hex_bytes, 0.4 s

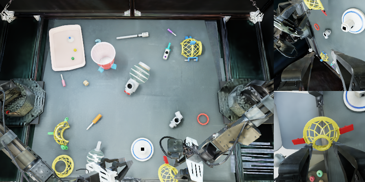R 146 822 -63, -49 77 -41, 9 51 86, 36. L -29 745 -28, 79 55 28, -60 79 14, 28. Camera 934, 1 96 27, 100 -1 0

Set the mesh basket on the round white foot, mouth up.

B1A743894A55BE937FFFF7F57236B7AE779D7B4881
